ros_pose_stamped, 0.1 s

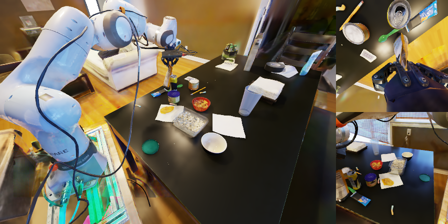R 709 433 164, 11 22 -97, -87 49 1, 21. Camera 159 -420 575, 39 65 -66, 84 -54 -4
pose: {position: {x: 0.7085, y: 0.4334, z: 0.1635}, orientation: {x: -0.500, y: 0.857, z: 0.069, w: 0.107}}
gripper: {position: 0.0214}

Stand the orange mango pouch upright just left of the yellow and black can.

pose: {position: {x: 0.7101, y: 0.4350, z: 0.1604}, orientation: {x: -0.500, y: 0.856, z: 0.066, w: 0.112}}
gripper: {position: 0.0004}
